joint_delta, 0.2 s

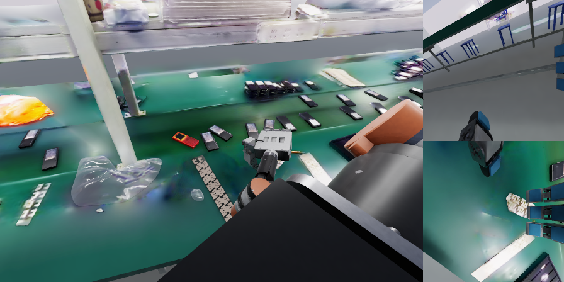R joints 109 -86 33 100 -73 -124 -120, 367 -518 87, -18 -5 -98, 8 99 -7, 70, tips -100 -54 143, -118 -139 144, -92 -158 142, -64 -173 139. L joints -53 -76 -135 92 -81 -107 13, 298 482 -146, 88 30 -38, 29 -95 -8, 144, tips -104 35 147, -157 205 127, -127 221 127, -95 235 127. Torso joints 483. Base. Head -40 43. Camera 112 -39 662, 56 -47 -68, -64 -77 0

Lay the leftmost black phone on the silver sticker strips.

R500500500500500500500499t500500500 L500500500500500500500501t500500500i500500500m500500500 B508506509
